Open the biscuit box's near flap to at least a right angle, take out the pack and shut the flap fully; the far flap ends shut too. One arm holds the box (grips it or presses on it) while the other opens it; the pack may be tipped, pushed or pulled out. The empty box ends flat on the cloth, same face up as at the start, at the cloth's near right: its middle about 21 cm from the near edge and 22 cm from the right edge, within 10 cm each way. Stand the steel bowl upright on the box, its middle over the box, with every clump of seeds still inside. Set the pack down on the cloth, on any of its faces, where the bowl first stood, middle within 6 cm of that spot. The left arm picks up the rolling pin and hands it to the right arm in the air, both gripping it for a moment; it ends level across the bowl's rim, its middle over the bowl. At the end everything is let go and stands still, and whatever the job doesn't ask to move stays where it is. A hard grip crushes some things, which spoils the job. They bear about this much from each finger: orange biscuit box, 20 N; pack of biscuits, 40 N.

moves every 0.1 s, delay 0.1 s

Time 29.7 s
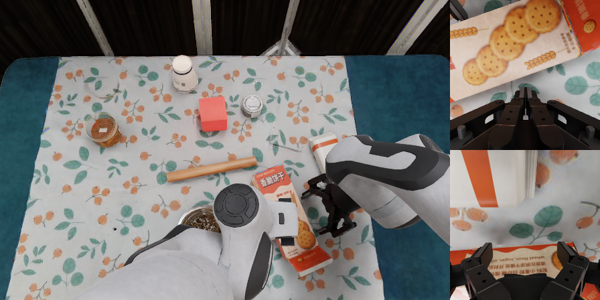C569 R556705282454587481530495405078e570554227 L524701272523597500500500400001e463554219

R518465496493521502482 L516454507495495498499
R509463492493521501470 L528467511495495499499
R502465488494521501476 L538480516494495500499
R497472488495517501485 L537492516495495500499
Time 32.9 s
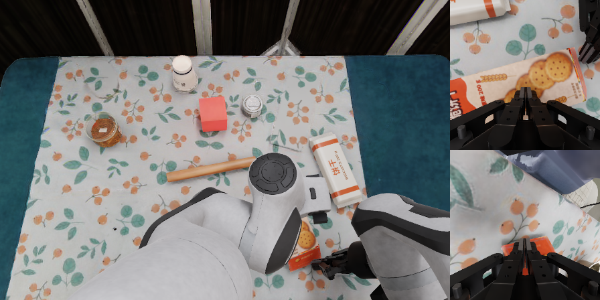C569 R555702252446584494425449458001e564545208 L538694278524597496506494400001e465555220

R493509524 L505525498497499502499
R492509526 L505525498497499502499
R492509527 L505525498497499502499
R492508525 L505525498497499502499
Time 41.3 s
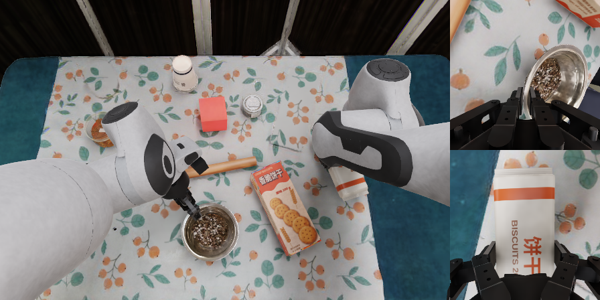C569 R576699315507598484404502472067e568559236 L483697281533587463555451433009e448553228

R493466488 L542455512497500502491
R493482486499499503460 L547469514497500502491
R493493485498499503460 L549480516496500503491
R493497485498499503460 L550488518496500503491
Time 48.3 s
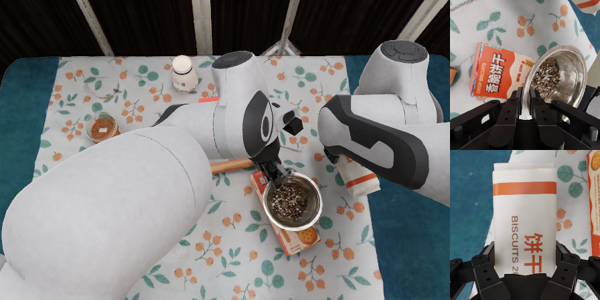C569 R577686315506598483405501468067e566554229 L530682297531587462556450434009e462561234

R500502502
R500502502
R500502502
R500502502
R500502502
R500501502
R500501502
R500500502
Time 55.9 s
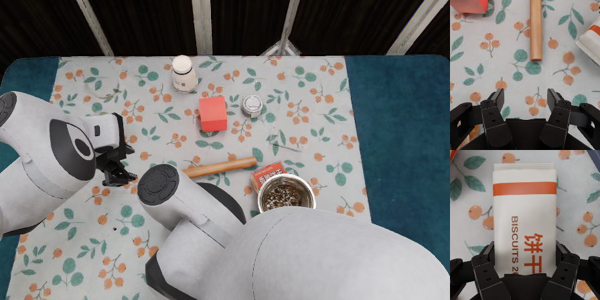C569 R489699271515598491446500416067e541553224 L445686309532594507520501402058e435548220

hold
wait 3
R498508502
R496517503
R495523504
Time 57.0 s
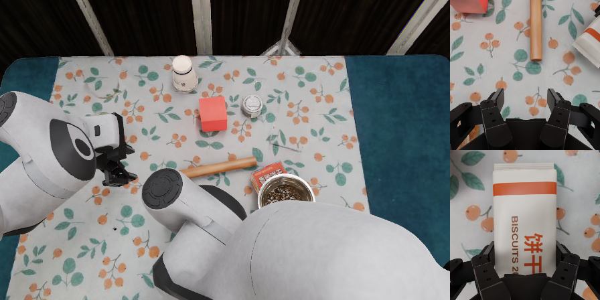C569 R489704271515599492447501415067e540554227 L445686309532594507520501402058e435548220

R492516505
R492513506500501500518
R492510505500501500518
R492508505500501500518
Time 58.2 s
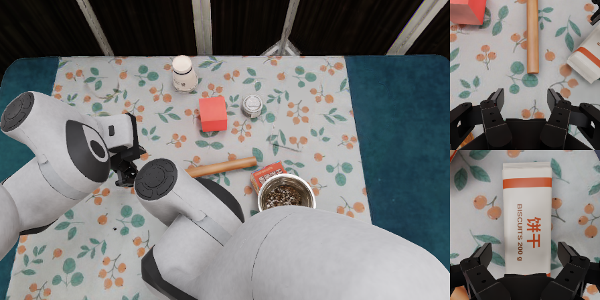C569 R486695275510599493450499414082e542552221 L454686309534594506519500402058e437548220

R524450532505482516495 L529518501
R524455532506481516500 L522520502
R514472515504486511500 L509515504
R511469521504483514500 L509515506
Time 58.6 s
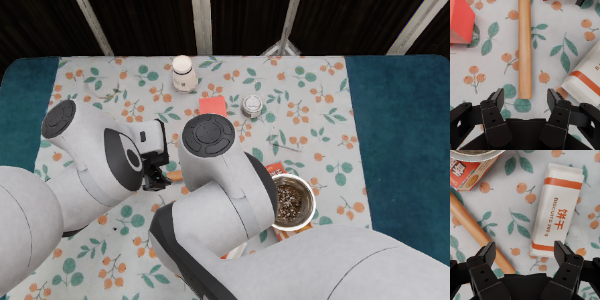C569 R492677289493600499466497406075e547546209 L466690307533594506519499402058e441549223

R512463528505481517500 L511517506
R512459534505480519493 L511516506
R513457537505481518493 L510515505
R510462530503483515492 L506512505
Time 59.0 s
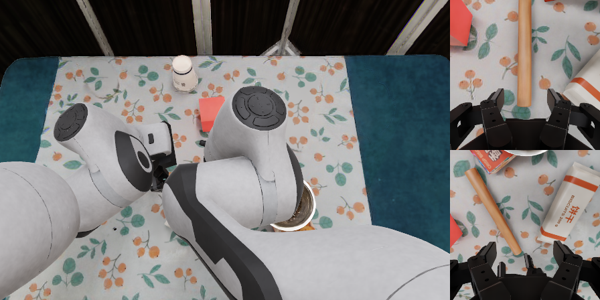C569 R495668298478597502483498401071e549545205 L469693308533594506520499402058e443551225

R505468523502485513500 L502508505
R501477514501489511500 L499506505
R498484508500491509500 L499504504
R497491502499494506500 L499504504
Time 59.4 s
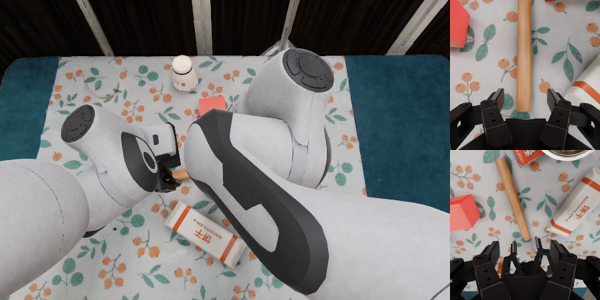C569 R499659307467594503495502400065e550544205 L470695308533594506520499402058e444552227

R496495498498495504500 L499504504
R496497497498497504500 L499504503
R496498496498497503500 L499503502
R496498497498498503500 L499502501
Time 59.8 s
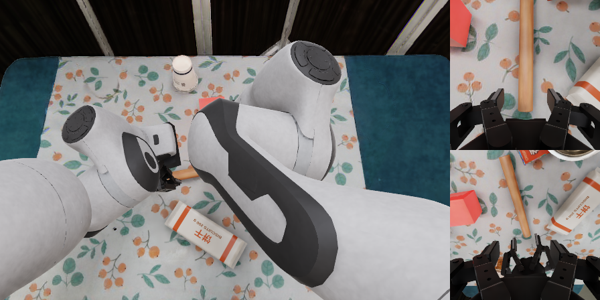C569 R499657307465594503498502400065e551544205 L470695309532594507521500402058e444552228

R496499497498498503500
R497499498499498503500
hold
hold
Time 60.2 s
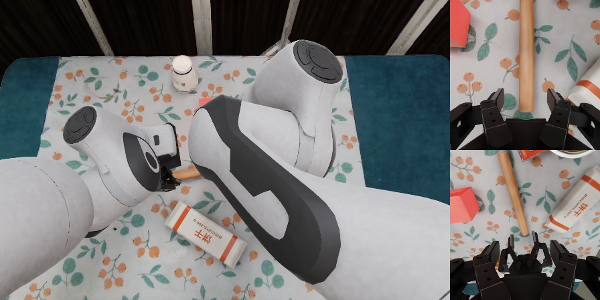C569 R498657307464593501499501400065e551544205 L470696309532594507520500402058e444552228

hold
hold
hold
hold
hold
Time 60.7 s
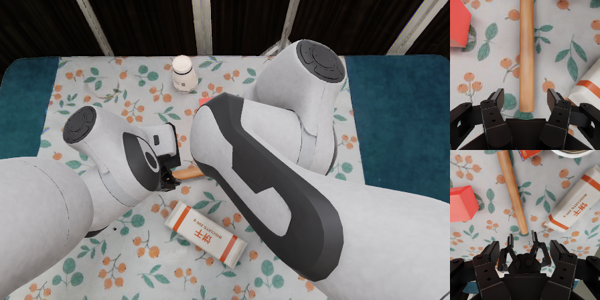C569 R498657307463593501500501400065e551544205 L470696309532594507520500402058e444552228

hold
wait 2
R501501500 L503509502
L506518504
L508528506
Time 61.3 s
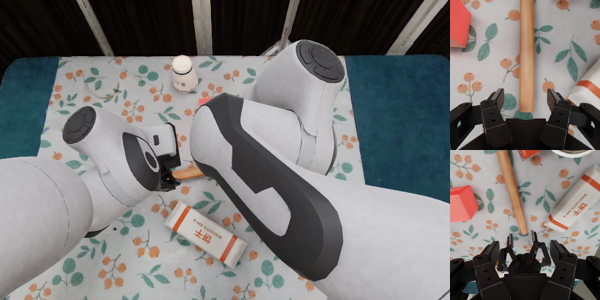C569 R498657307463593500500501400065e551545205 L470696309533594507520500402058e444553229

L508535508
L507531508
L505525508
L503518507
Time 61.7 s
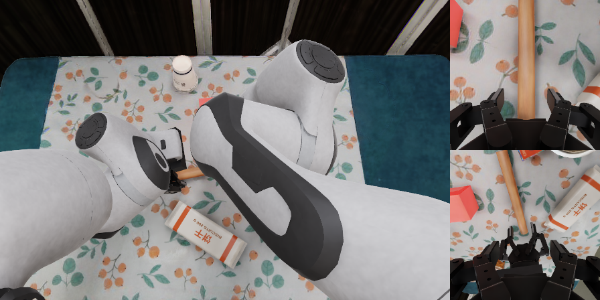C569 R498657307463593500500500400065e551545205 L473702309533594507520500402058e446556234

L502513507
L501508505500500500460
L501505504500500500460
L500503504500500500460
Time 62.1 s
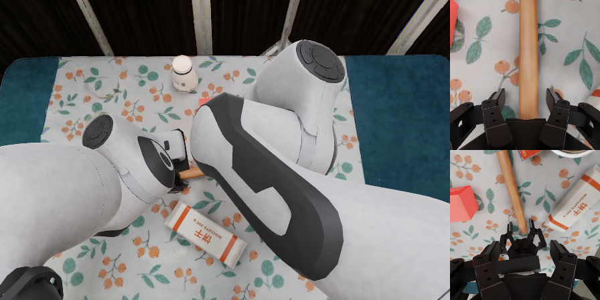C569 R498657307463593500500500400065e551545205 L473707310533594506520500402051e447558237

L500502503500500500460
L500502503500500500463
L500502502500500500473
L500502501500500500475
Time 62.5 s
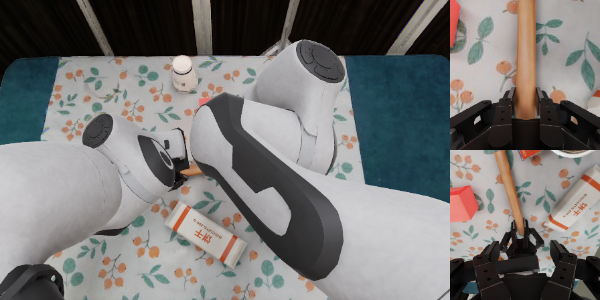C569 R498657307463593500500500400065e551545205 L474706311533594507520500402025e447559237

L500502500500500500475
L500492498500500500475
L500483496
L499467494
L499451493
L496432488499504500490
L493419482498509500490
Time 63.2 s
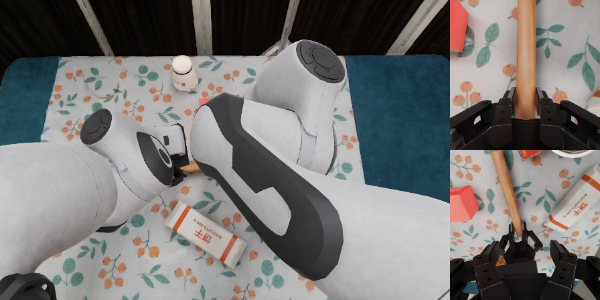C569 R498657307463593501500501400065e551545205 L474701313533594508518502402025e446556234

L491418478498511500490
L490422475498511500490
L491436474498509500490
L492449474497507501490
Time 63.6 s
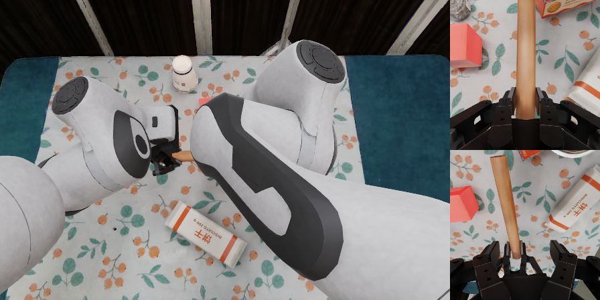C569 R498657307463593501500501400065e551545205 L472683313534594505507503400025e441549222

L493465476497505501490
L493476478496503502490
L493486481496501502490
L494492482496500502490
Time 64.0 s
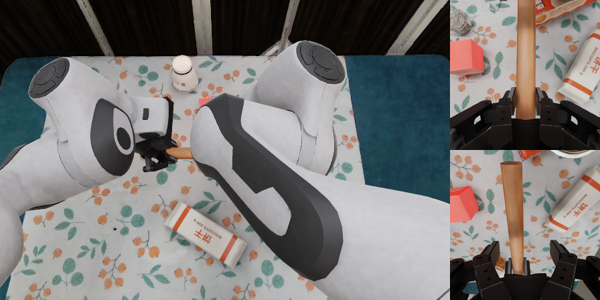C569 R498657307463593501500501400065e551545205 L471670311535594503499503400025e438546213

L494494484497499502490
L494494485497498502490
L494494485497498502490
L494494485497498502490
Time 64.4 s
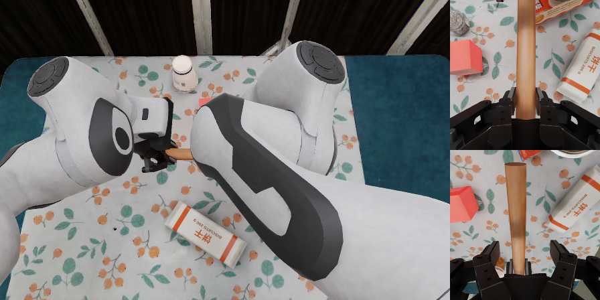C569 R498657307463593501500501400065e551545205 L471670310535594502498502400025e438545212

L496494487
L498494490
L500496494
L501498497
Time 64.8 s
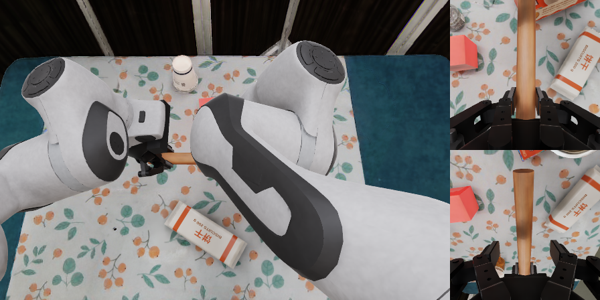C569 R498657307463593501500501400065e551545205 L470669307533594500500500400025e437545210

hold
L502502502
L501502503
L500502503
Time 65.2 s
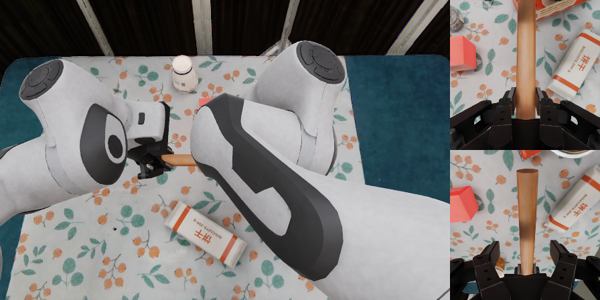C569 R498657307463593501500501400065e551545205 L470668306533594500500500400025e436544208

L500502503
L500502503
L500502503
L500502503
L500502503
L500501503
L500500504
L500500504
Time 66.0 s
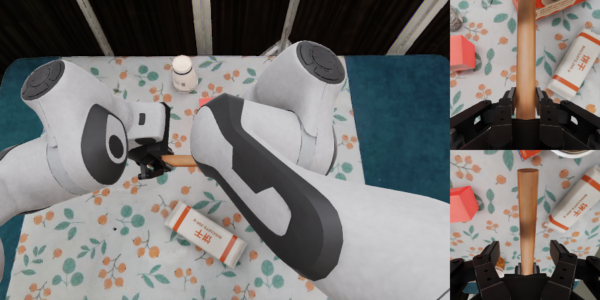C569 R498657307463593501500501400065e551545205 L470669306533594500500500400025e436544209

L500500503
hold
hold
hold
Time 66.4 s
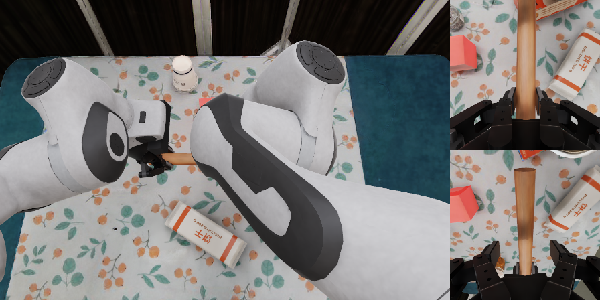C569 R498657307463593501500501400065e551545205 L470668307533594500500500400025e437544209

hold
R498509500
R495517500
R493525500
R491529501
R492526502
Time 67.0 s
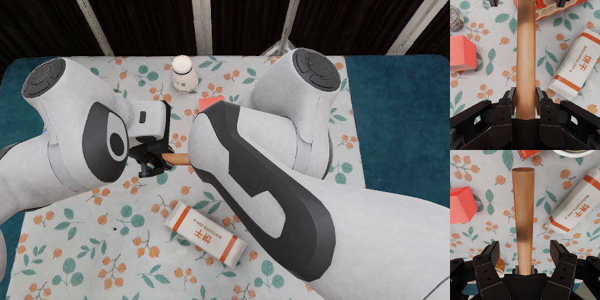C569 R497660306463593502500502400065e551545206 L470669307533594500500500400025e437544209

R492523504
R493519504
R493517505
R494514504499501501500
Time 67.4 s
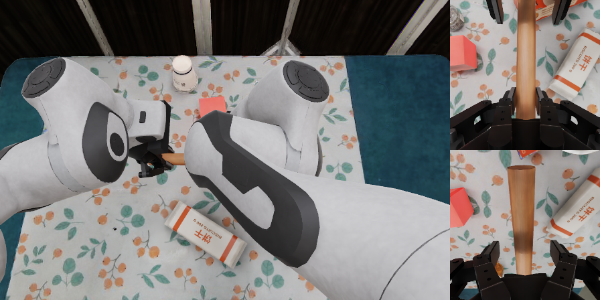C569 R496666306463593501500501400065e550546210 L470669307533594500500500400025e437544209

R494512504
R494512503
R494511503
R493512503
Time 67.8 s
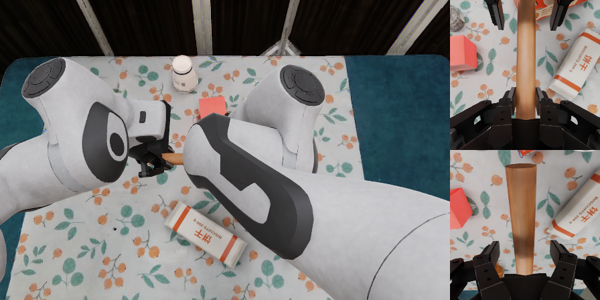C569 R495668306463593502499501400065e550546212 L470669307533594500500500400025e437544209

R494510503499500500460
R495508503499500500460
R496505503499500500460
R497504503499500500460
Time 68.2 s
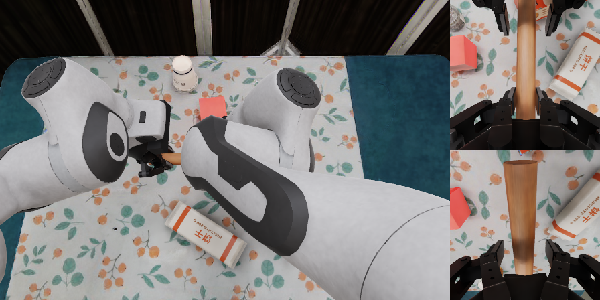C569 R495670306463593501499501400054e550547214 L470669307533594500500500400025e437544209

R497503504499500500460
R497503504499500500464
R497502503499500500472
R498502502499500500475
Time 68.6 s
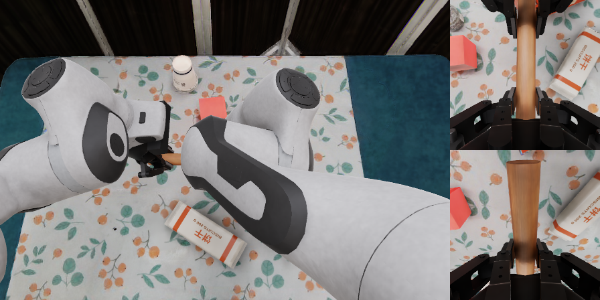C569 R494670306463593501499501400025e550547214 L470669307533594500500500400025e437545209

R498501502499500500475 L502498500
R499501502499500500475 L502498499
L503498499
L503498498
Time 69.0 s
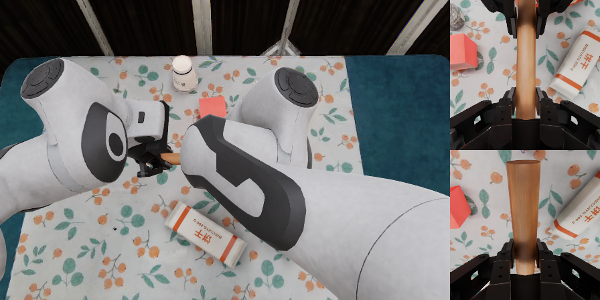C569 R494671307463593501499501400025e550547215 L469669307533594500500500400025e437545210

L503498498
L504498498
L504498498
L504498498500501499540
L504498498500501499540
